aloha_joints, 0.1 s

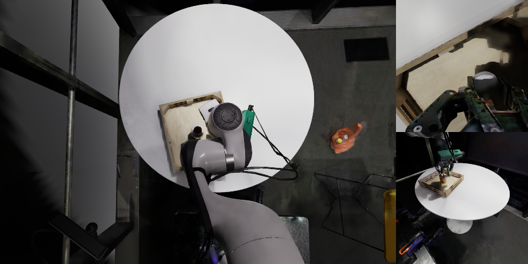R joints 11 18 -2 -124 1 141 -68, 558 88 104, 0 -1 -100, -97 24 -1, 38. Camera 453 158 910, 14 0 -99, 1 -100 0
[0.200, 0.306, -0.039, -2.171, 0.024, 2.453, -1.182, 0.44]

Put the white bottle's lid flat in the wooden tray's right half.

[0.189, 0.373, -0.034, -2.194, 0.040, 2.541, -1.200, 0.00]
